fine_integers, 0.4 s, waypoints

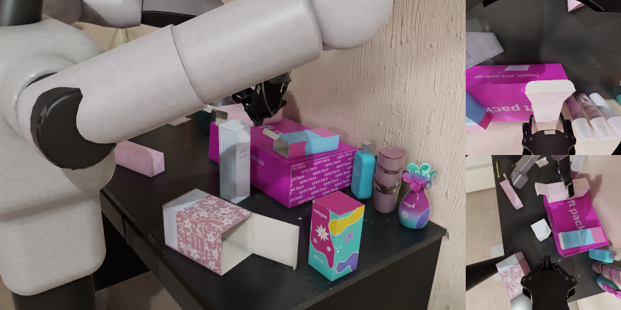R 441 34 222, 13 48 -87, 97 -26 0, 0. L 602 288 152, 44 0 -90, -1 100 0, 69. Camera -118 -704 559, 51 76 -41, 83 -56 0
44136,3441,22220,-21964,-16856,-5848,0,60187,28812,15183,-104,26823,41,6942

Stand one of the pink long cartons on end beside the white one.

44141,3417,22207,-21965,-16855,-5871,0,60724,28756,14444,-134,26799,41,7004
